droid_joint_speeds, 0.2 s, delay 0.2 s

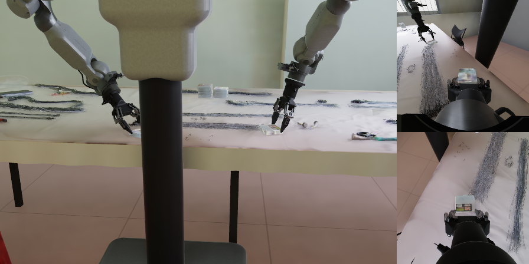R joints -3 10 -69 90 4 14 -53, 308 -386 13, -10 29 -95, 94 35 0, 78. L joints -5 -36 91 -89 -22 -26 42, 223 132 16, -40 -66 -64, -86 52 0, 76. Camera -1217 -235 465, 95 9 -30, 10 -100 0

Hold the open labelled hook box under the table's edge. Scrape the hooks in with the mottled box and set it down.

[0.07, -0.11, 0.04, 0.14, 0.02, -0.04, -0.12, 0.23, -0.10, 0.11, -0.02, -0.18, -0.03, 0.11, 0.08, 0.26]
